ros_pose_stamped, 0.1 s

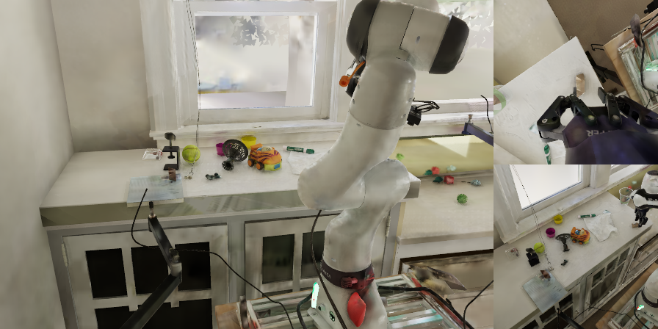R 329 -275 47, -3 2 -100, -81 58 3, 55. Camera -773 439 523, 91 -23 -36, -24 -97 0
pose: {position: {x: 0.3292, y: -0.2754, z: 0.0473}, orientation: {x: 0.458, y: -0.889, z: -0.014, w: 0.008}}
gripper: {position: 0.0546}

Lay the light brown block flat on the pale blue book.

pose: {position: {x: 0.3355, y: -0.2856, z: 0.0453}, orientation: {x: 0.465, y: -0.885, z: 0.002, w: 0.002}}
